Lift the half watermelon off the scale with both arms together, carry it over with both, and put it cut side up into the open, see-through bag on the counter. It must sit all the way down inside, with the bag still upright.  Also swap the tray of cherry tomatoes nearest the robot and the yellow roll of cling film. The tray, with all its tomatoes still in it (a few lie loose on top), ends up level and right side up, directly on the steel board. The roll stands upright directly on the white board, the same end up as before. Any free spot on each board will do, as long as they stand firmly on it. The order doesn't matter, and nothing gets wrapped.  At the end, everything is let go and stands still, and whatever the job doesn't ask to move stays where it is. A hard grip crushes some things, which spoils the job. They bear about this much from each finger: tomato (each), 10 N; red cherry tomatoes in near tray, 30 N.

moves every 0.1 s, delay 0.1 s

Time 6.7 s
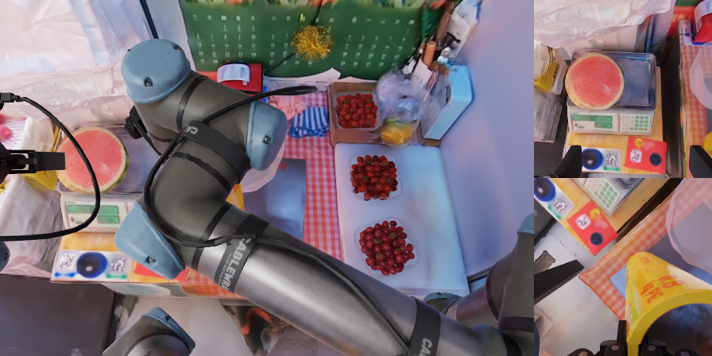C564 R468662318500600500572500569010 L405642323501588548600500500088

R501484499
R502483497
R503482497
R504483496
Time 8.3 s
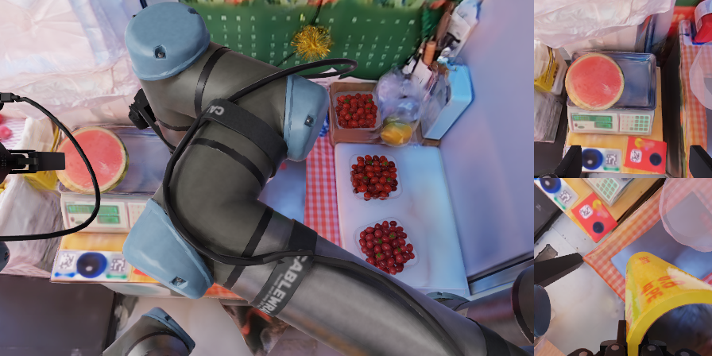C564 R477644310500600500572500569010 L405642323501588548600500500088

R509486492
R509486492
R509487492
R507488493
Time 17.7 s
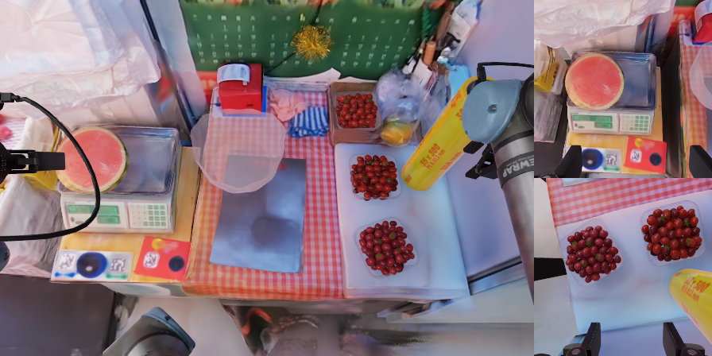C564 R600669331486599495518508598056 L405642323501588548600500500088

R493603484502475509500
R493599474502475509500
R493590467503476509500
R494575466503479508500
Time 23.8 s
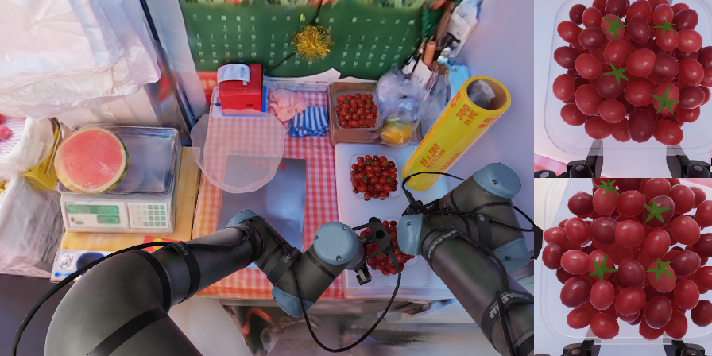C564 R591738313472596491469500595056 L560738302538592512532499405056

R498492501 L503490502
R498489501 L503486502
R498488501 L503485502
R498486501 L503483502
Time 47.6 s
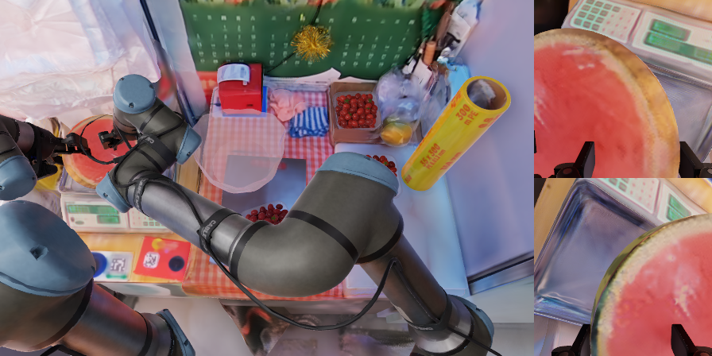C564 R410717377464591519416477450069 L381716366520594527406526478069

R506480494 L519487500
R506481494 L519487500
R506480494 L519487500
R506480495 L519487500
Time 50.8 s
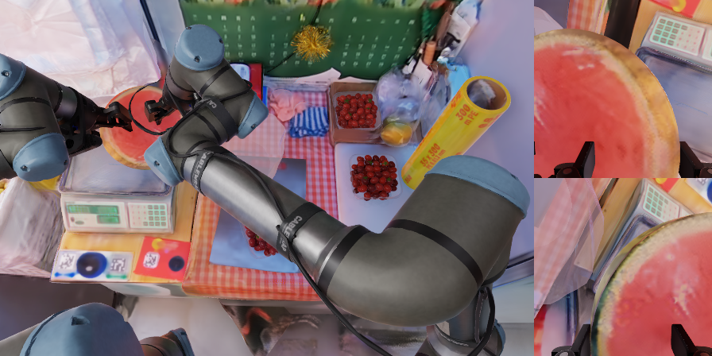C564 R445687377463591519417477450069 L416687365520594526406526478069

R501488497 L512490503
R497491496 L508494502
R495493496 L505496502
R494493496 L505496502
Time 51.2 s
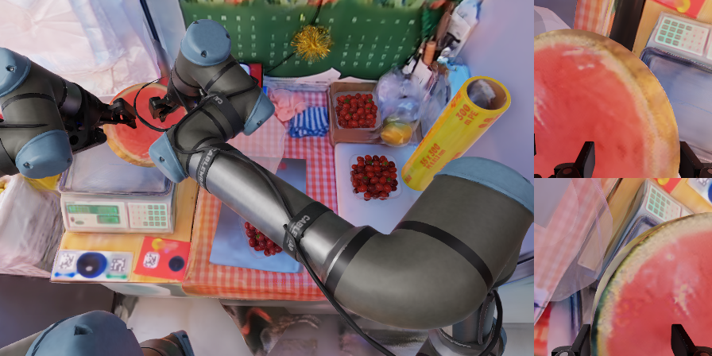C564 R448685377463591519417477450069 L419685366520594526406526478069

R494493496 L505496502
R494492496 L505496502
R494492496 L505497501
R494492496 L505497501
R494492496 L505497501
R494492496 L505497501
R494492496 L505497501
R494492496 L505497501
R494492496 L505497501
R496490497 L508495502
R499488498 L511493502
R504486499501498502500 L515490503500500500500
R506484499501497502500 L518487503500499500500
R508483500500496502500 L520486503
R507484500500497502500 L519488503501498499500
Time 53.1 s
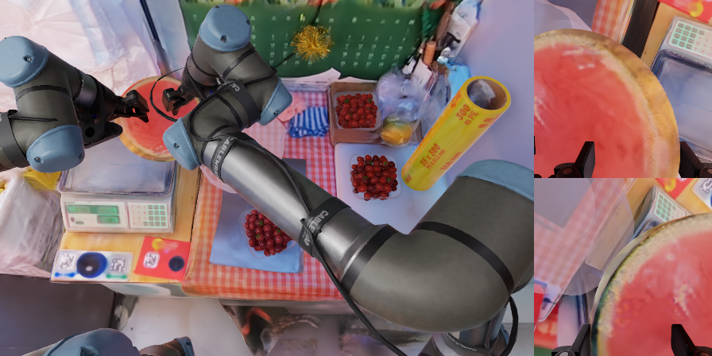C564 R456680379462591517419476447069 L427680366519595526407526474069

R508488500500496502500 L520491503501498500500
R508489501500496502500 L521492503501498499500
R509490500500496502500 L522493503501497499500
R509491501500496501500 L521493503
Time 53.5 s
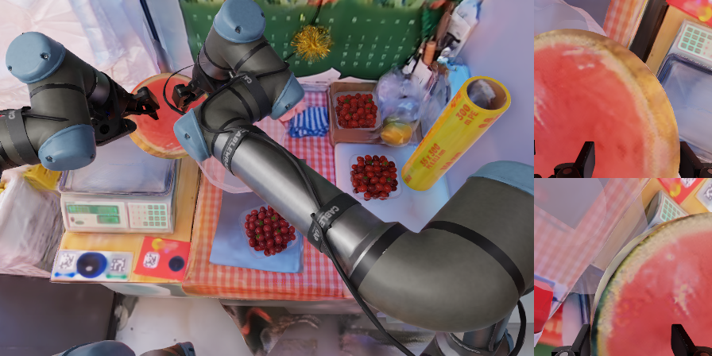C564 R461679380462591515421476444069 L433679366518595526408526470069

R509493500500496502500 L521494503501498500500
R509494500500495502500 L521495503501498499500
R510495500500495502500 L522497503501497499500
R509494500500495501500 L520498503501497499500
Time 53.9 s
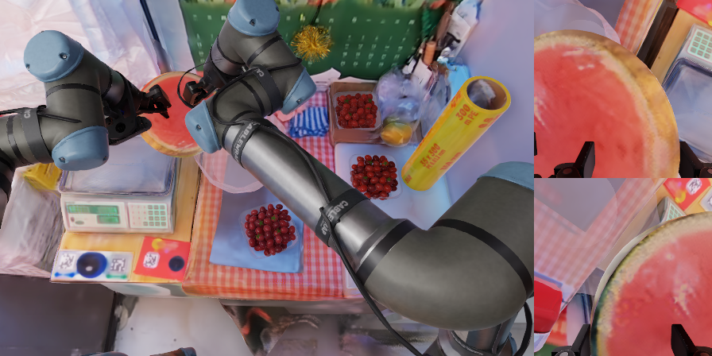C564 R466679382461591513423476441069 L439678367517595527409526467069

R509496500500496501500 L521500502501497500500
R508496500500496502500 L521501502501497500500
R508497501500496502500 L521501502501497499500
R508497501500495502500 L521502502500497499500
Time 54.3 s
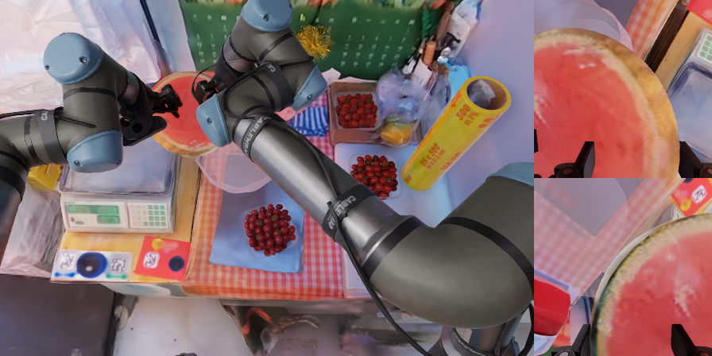C564 R472680383461591511425476438069 L445679367516595528411526463069

R508498500500495501500 L520502502
R508500500500495502500 L520503503500498500500
R507502500500496501500 L519502503501497499500
R507502500499495501500 L520502503501496499500
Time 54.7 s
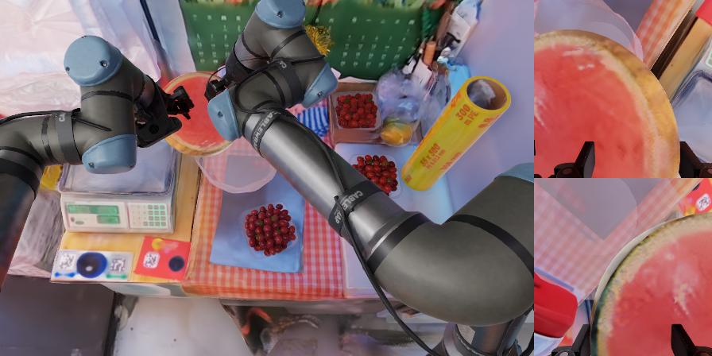C564 R477681384461591509428476435069 L450681367515595527412525459069

R506502501500495501500 L519503502501497499500
R507503500499495502500 L520504502501497500500
R507503500500496502500 L520504502501497499500
R507503500499496501500 L519504502501497499500
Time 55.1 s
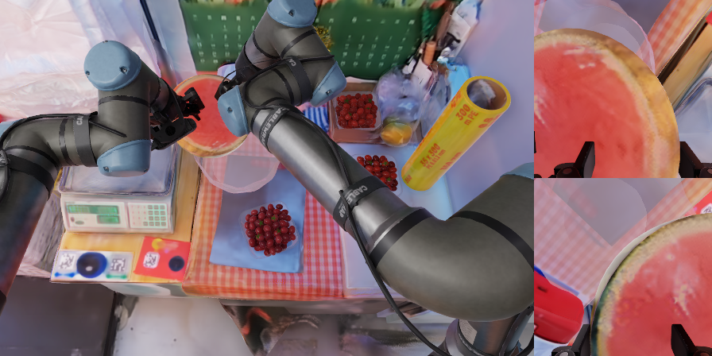C564 R481683385460591507431475431069 L456683367514595528415526455069

R506504500500496501500 L518505503501498499500
R506505500499495501500 L518506503501498500500
R505505500500495502500 L518506503501497500500
R505506500499495501500 L518506502500497499500
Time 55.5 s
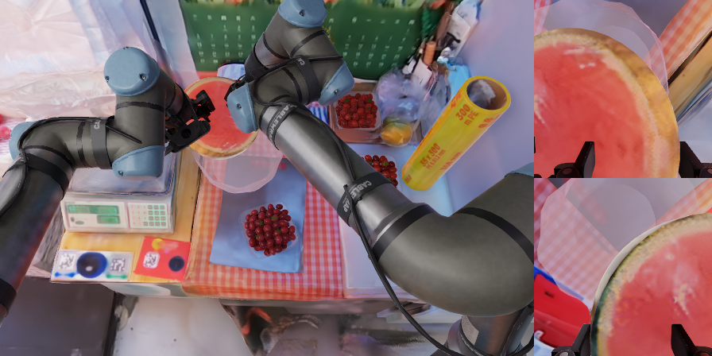C564 R486686386460592505434475429069 L461686367513595528416526451069

R504506500500496501500 L517507502501497499500
R504508500499496501500 L516508502501498499500
R503508500500496502500 L516508503501498500500
R503509499500496502500 L515508502501498499500
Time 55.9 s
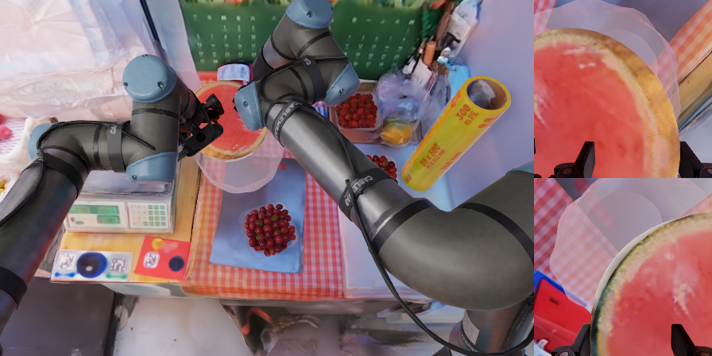C564 R489690387460592503437475426069 L466690367512595528419526448069

R501510499500496501500 L513510502501497499500
R499511498500497501500 L511510502
R497513498500497501500 L509512502500498500500
R497512498500497501500 L509511502501498500500
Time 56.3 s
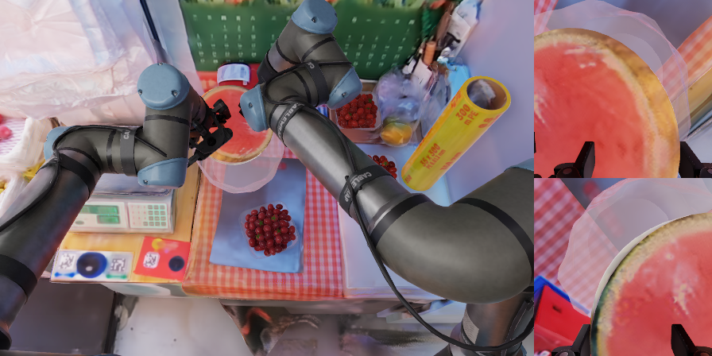C564 R492695388460592502440475424069 L469694366511595528421525445069

R496512498500496500500 L508512502500498500500
R495512498500497500500 L507512502501498500500
R494513497501498500500 L506512502500498500500
R494513497501498500500 L506512502
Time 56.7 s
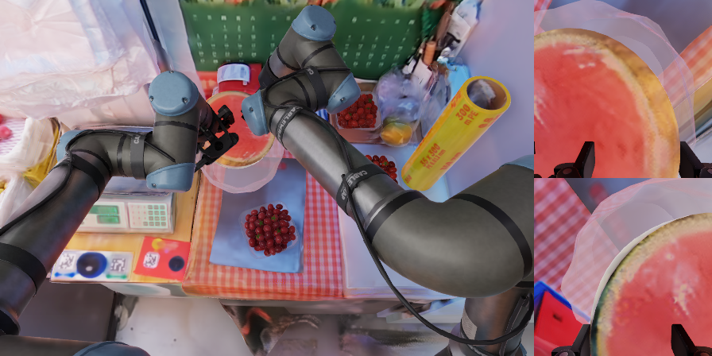C564 R493700388461592501441476423069 L470700366509596527422524442069

R494514497502498500500 L505512502500499501500
R493514497 L505512502
R493510497501499500500 L504509502
R494510497501499500500 L504508503501500500500
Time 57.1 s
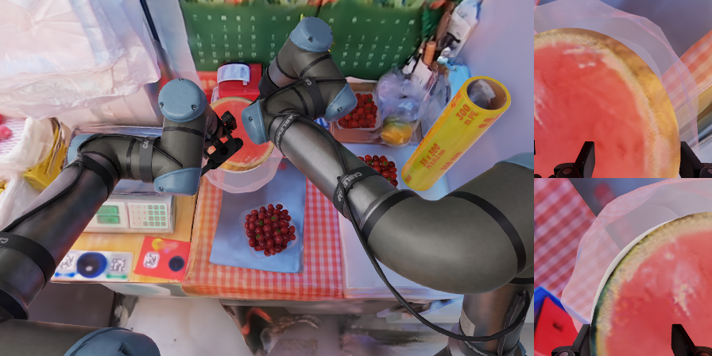C564 R493706388462593502442478422069 L471706366507596526423522440069

R494511497501499499500 L505509502
R494510496 L505509502
R493509497501499500500 L504508502
R493509497 L504507503501500500500
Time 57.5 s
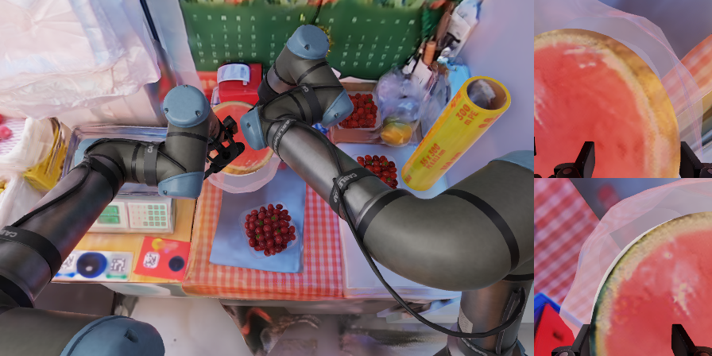C564 R493710388464593503441480421069 L471710366506597525423521440069

R493511497 L504508503
R494510497 L504507503
R494508497 L504505504
R494506496 L504504503
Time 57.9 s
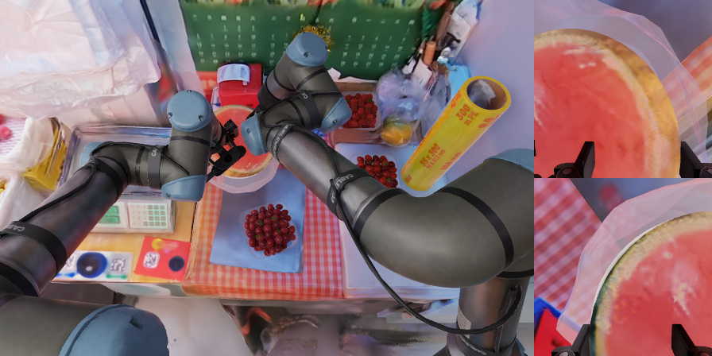C564 R493715388464593504441481421069 L471714366505597525423520439069

R494504496 L504502503
R493503496 L504500503
R495500498 L503499503
R496498499 L502498503
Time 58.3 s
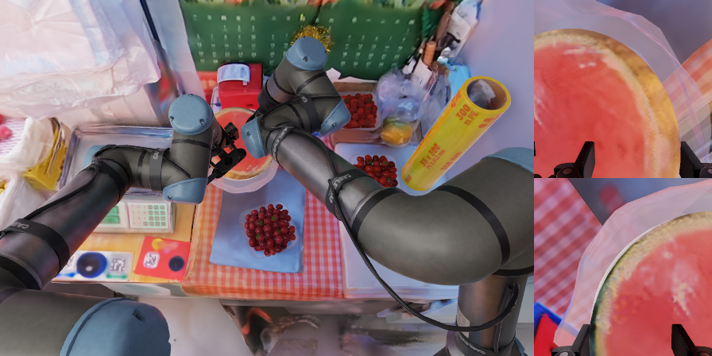C564 R493717388464593504441481421069 L471717366506597525423520439069

R496497499 L502497502
R496497499 L502497502
R496497499 L502497502
R497497499 L502497502
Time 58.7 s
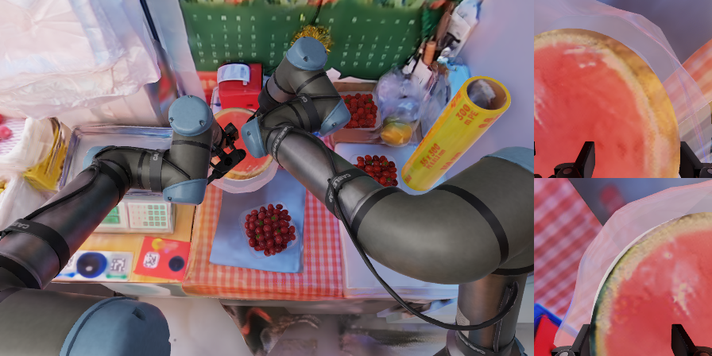C564 R494717388464593504442481421069 L471717366506597525423520439069

R497497500 L501497502
R497497500 L501497501
R497496500 L501498501
R497496500 L501498501
R498497500 L501498501
R499498501 L500500499
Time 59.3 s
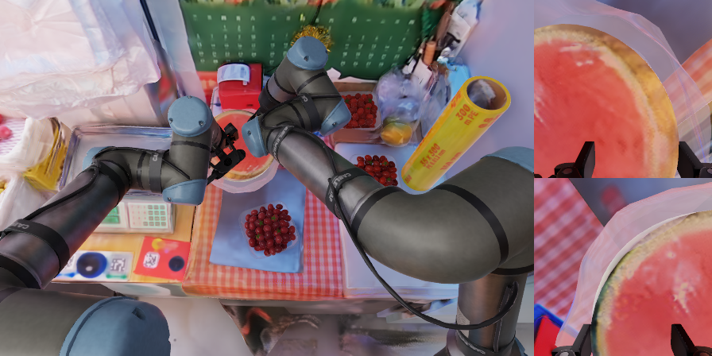C564 R494717388464593504442481421068 L471717366506597525423521440069

R500495501 L500496499
R500492501 L500493499
R501486502 L499487499
R501482503 L498485498
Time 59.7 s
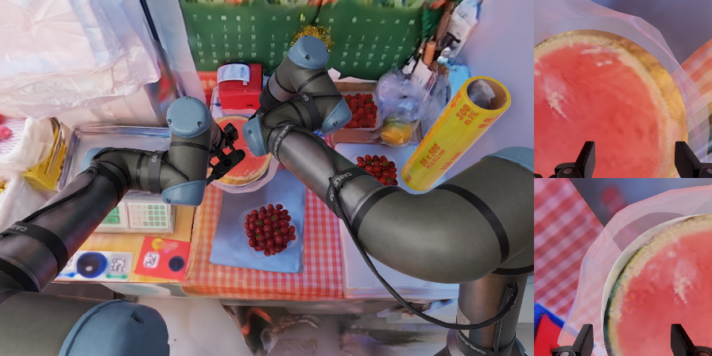C564 R494716388464593503442480421068 L471716366506596526423521440069

R502480504 L496482497
R503481505 L496483496
R504481505 L496483496
R503481505 L497484496
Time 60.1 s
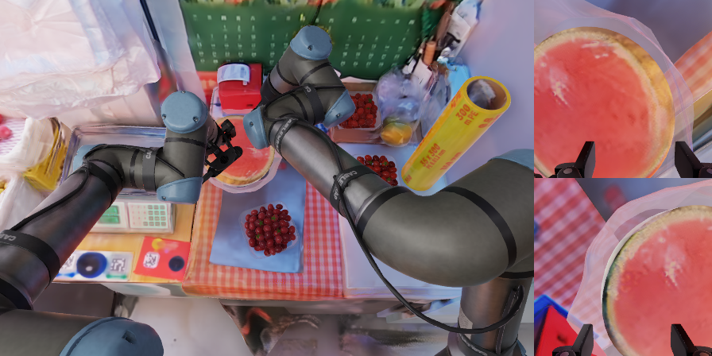C564 R495711390464593503442480421068 L470711364506596526423521440069

R503481505 L496483496
R503481505 L496484495
R504481505 L496483496
R503481504 L497484496
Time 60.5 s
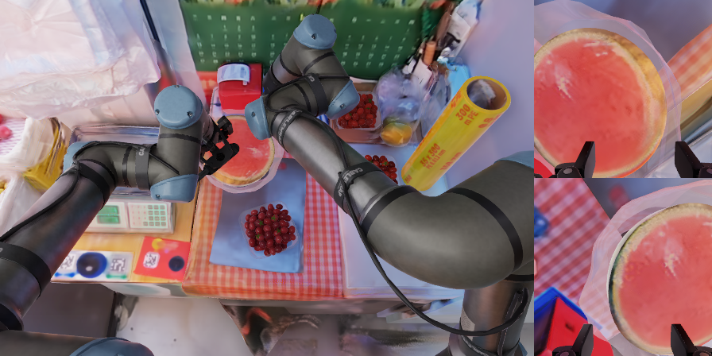C564 R496706391464593503442480421068 L468705363506596526423521440069

R504482505501500500520 L496484495500500500519
R505482506501500500520 L495484494500500500519
R506482507501500500519 L494484493500500500519
R506483507501500500506 L494486494500500500507
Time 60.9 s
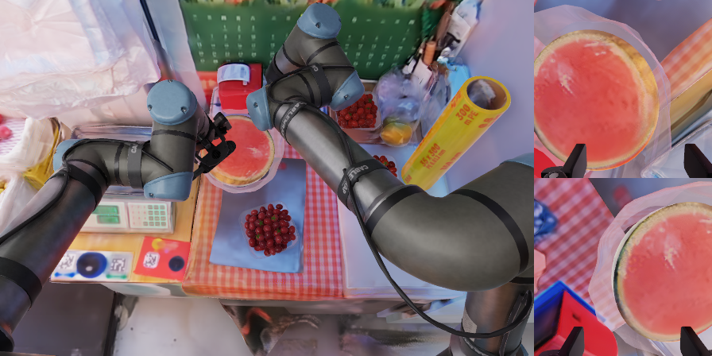C564 R498700393464593503442480421084 L467700361506596526423521440085

R503488504 L496491496
R501493502 L499496499
R500496500
R500496500
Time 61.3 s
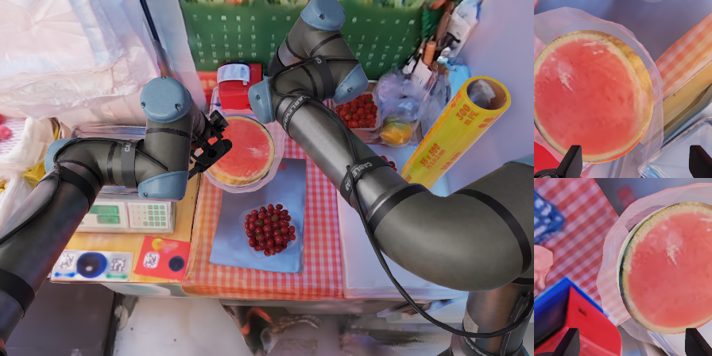C564 R499698394464593504442481421087 L465698360506596526423521440088

R500497500
hold
hold
hold
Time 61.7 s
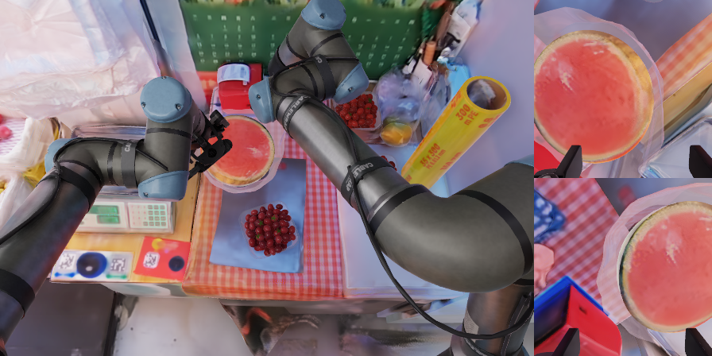C564 R499697394464593504442481421087 L466697360506596526423521440088

hold
hold
hold
hold
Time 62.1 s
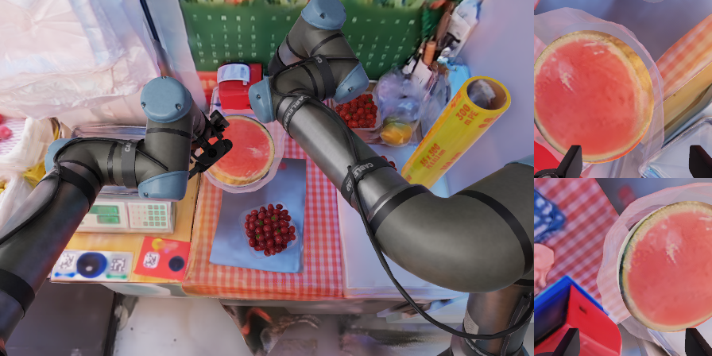C564 R499697394464593504442481421087 L466697360506596526423521440088

hold
hold
hold
hold
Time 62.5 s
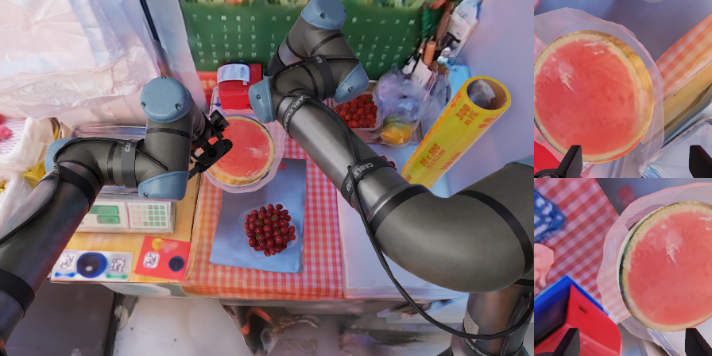C564 R499697394464593504442481421087 L466697360506596526423521440088

hold
hold
hold
hold
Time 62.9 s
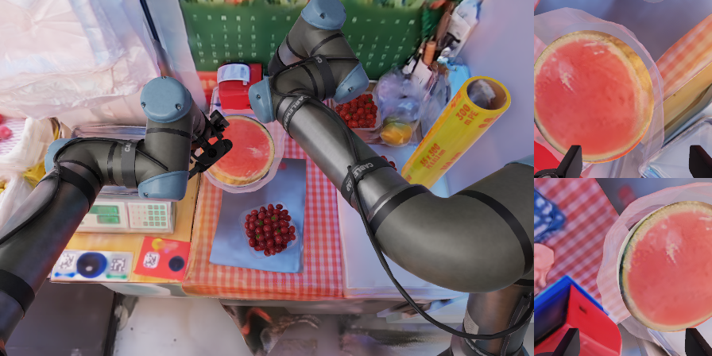C564 R499697394464593504442481421087 L466697360506596526423521440088

done
